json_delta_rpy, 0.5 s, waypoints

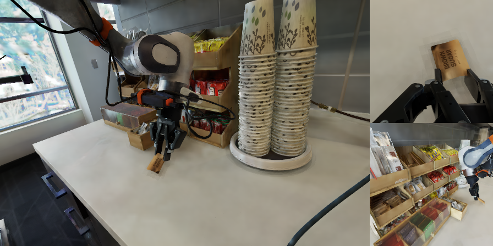R 492 -117 42, -40 3 -92, 0 100 3, 37. Camera 208 -504 329, 66 65 -38, 66 -75 -12

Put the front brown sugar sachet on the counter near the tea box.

{"arm": {"position": {"x": 3.8, "y": -5.1, "z": -15.8}, "rotation": {"roll": -1.5, "pitch": 0.9, "yaw": -0.1}, "grip": 0.09}}
